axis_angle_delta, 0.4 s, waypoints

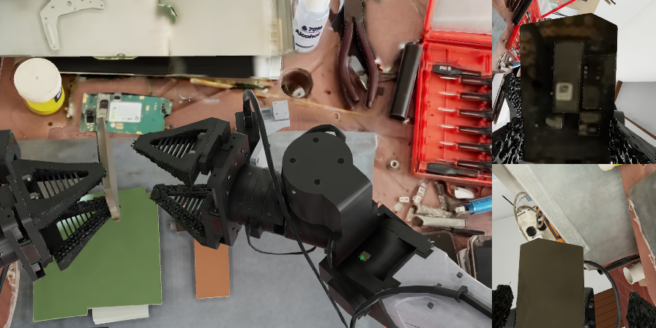R 333 91 177, 33 90 -28, -37 -15 -92, 79. L 307 143 195, 44 -90 -6, 32 9 94, 56. Camera 129 60 872, 29 -8 -95, -2 -100 8

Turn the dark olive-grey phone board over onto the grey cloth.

right position: -0.1 0.3 1.7; rotation: 0.63 -0.69 0.36 4.4; gripper: 7.8
left position: 0.0 0.0 0.0; gripper: 1.6
